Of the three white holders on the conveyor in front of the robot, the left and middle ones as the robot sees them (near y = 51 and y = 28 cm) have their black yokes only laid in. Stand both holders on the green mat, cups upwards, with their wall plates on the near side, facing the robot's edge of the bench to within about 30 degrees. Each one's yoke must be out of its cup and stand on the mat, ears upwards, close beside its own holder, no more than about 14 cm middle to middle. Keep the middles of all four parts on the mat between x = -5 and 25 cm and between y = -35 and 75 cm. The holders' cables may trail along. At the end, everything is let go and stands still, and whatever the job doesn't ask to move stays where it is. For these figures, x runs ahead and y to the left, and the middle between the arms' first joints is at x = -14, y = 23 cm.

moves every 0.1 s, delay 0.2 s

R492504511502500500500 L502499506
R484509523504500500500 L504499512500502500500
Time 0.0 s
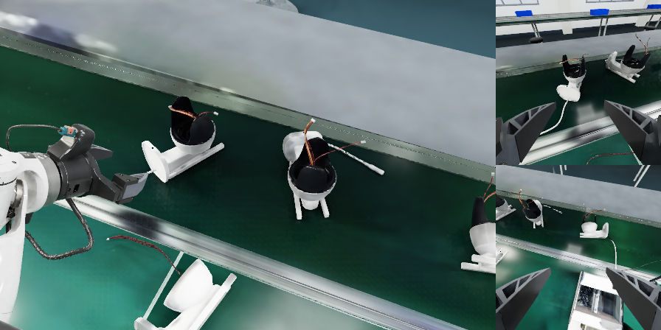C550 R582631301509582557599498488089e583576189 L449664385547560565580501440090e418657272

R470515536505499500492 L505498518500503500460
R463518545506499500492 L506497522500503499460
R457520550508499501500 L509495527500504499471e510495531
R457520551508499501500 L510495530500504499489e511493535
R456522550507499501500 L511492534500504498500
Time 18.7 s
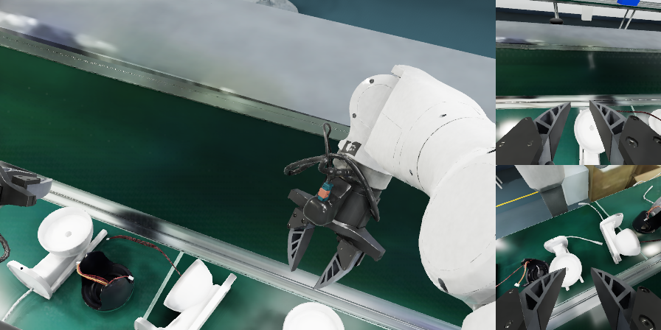C550 R520661332461579453431509571041e545573292 L416662375535569564591492459041e415657269

done
